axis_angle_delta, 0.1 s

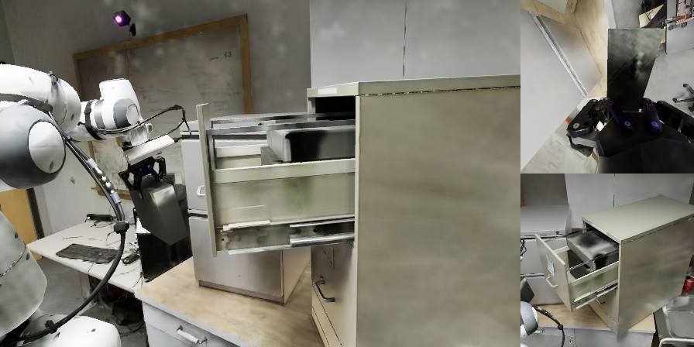R 454 275 485, 25 8 -97, -93 29 -22, 56. Camera -168 -555 750, 81 54 -23, 54 -84 -6

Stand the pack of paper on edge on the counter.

position: 1.0 1.0 -3.5; rotation: 0.59 0.68 0.44 3.2; gripper: 1.6
